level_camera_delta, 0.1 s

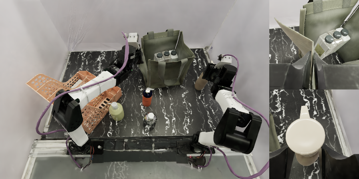R 431 684 525, 15 35 92, 98 3 -17, 46. L 20 564 570, 35 18 92, 92 -23 -31, 3. Camera 846, -2 86 51, 100 2 0

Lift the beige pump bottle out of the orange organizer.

R505483504505501497455 L500500500500500500497
